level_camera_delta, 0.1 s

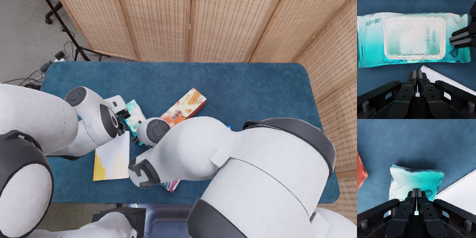R -150 807 262, -30 91 28, -69 0 -72, 1. L -243 803 289, 14 99 8, 53 0 -85, 1. Camera 862, 1 93 38, 100 -1 0

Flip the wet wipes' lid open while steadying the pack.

R501509501500499499499 L500501505501500499499
